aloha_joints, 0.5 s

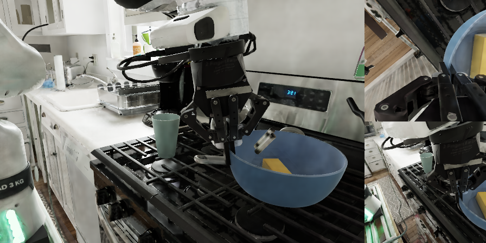R joints -62 -18 9 -148 10 138 67, 279 -360 216, 14 -8 -99, 78 -60 16, 5. Camera -10 -605 379, 60 75 -28, 78 -63 0
[-1.089, -0.319, 0.153, -2.585, 0.182, 2.416, 1.168, 0.06]

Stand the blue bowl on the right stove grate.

[-1.111, -0.132, 0.235, -2.635, 0.105, 2.678, 1.406, 0.00]
